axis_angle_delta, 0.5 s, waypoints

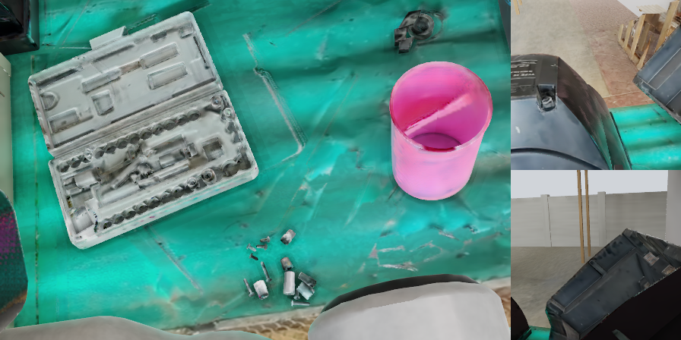R 427 -322 371, 93 27 -26, 27 -96 -1, 62. L 524 219 368, 81 -13 -57, -16 -99 0, 62. Camera -31 -198 850, 40 8 -91, -11 -99 -13

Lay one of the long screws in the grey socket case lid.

right position: -5.9 2.0 -4.8; rotation: -0.49 0.80 0.33 19.0; gripper: 3.0
